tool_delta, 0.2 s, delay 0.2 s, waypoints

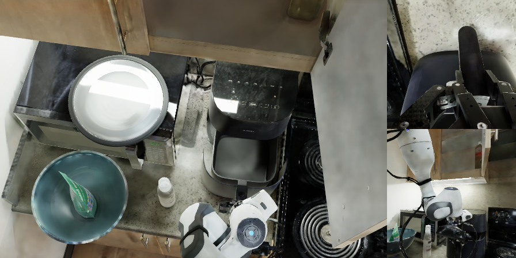R 143 1398 335, 3 91 41, -99 -2 12, 35. Camera 1532, 0 92 39, 100 0 0

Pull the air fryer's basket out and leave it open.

R502499495502499499466
